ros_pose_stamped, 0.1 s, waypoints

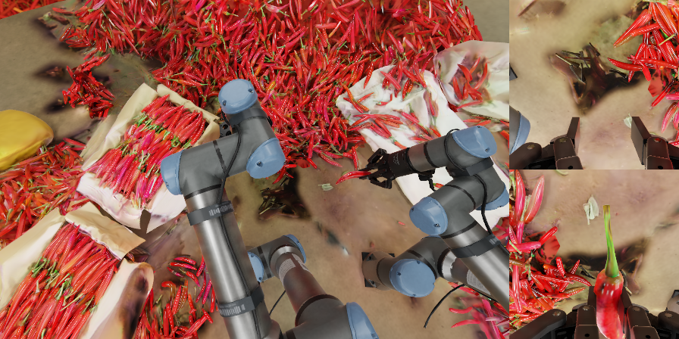R 332 -115 294, 0 42 -91, -100 0 0, 20. L 343 229 362, -8 -22 -97, 94 -33 0, 48. Camera 98 248 1024, 31 2 -95, 4 -100 -1
right_pose: {position: {x: 0.3320, y: -0.1150, z: 0.2937}, orientation: {x: -0.689, y: 0.692, z: 0.153, w: 0.154}}
right_gripper: {position: 0.0203}
left_pose: {position: {x: 0.3432, y: 0.2289, z: 0.3619}, orientation: {x: 0.810, y: 0.575, z: -0.095, w: 0.066}}
left_gripper: {position: 0.0481}

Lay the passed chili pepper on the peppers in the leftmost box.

right_pose: {position: {x: 0.3289, y: -0.0351, z: 0.3037}, orientation: {x: -0.645, y: 0.733, z: 0.144, w: 0.162}}
right_gripper: {position: 0.0200}
left_pose: {position: {x: 0.3386, y: 0.2187, z: 0.3519}, orientation: {x: 0.760, y: 0.630, z: -0.123, w: 0.102}}
left_gripper: {position: 0.0482}
